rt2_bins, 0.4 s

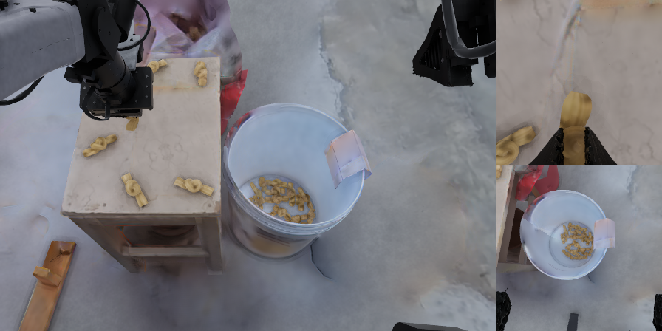R 277 -266 311, 49 3 -87, 3 -100 -1, 94. L 436 115 58, 25 -3 -97, -6 -100 2, 14. Camera 54 0 553, 46 -12 -88, -13 -99 7

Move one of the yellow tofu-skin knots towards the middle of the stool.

0 128 128 128 128 128 128 0 128 128 118 129 128 127 220
